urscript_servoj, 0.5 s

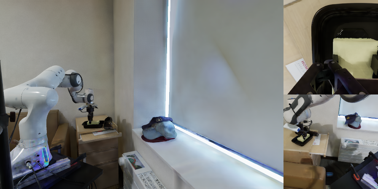R joints 26 61 -1 -69 1 131 80, 686 327 52, 2 1 -100, 84 54 2, 57. Camera -380 -810 524, 89 45 -12, 45 -89 1
servoj([0.4537, 1.0601, -0.0090, -1.1957, 0.0123, 2.2780, 1.3895])
rq_move(91)

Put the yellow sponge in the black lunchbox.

servoj([0.4592, 1.1384, -0.0147, -1.1403, 0.0112, 2.3233, 1.4022])
rq_move(205)
